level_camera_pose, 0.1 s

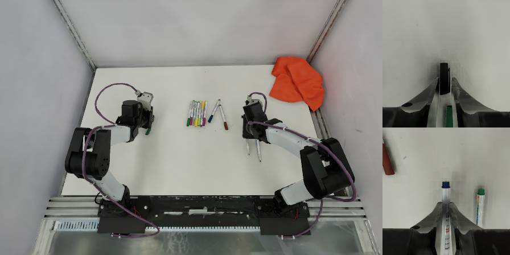R 216 905 476, -1 82 57, 100 3 -2, 9. L -222 912 567, 28 59 76, 94 -2 -33, 12. Camera 949, -3 87 49, 100 3 0
R554726369499582557600503498009 L444728392528559576594498467012

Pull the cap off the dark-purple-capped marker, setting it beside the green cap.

R557728368500582557600499500000 L444728394530556577594499465000
